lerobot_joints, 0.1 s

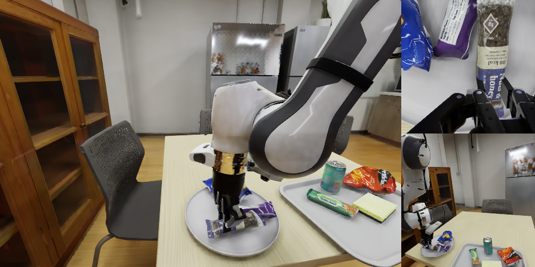R joints -9 41 25 -124 -45 157 -38, 503 192 38, 2 1 -100, -100 2 -2, 24. Camera 196 364 394, 90 -31 -32, -33 -95 0
{"j1.pos": -9.2, "j2.pos": 41.4, "j3.pos": 24.9, "j4.pos": -123.7, "j5.pos": -45.4, "j6.pos": 156.8, "j7.pos": -37.9, "grip.pos": 27}

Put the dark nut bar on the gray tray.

{"j1.pos": -19.9, "j2.pos": 29.4, "j3.pos": 34.5, "j4.pos": -131.7, "j5.pos": -36.5, "j6.pos": 151.4, "j7.pos": -45.8, "grip.pos": 1}
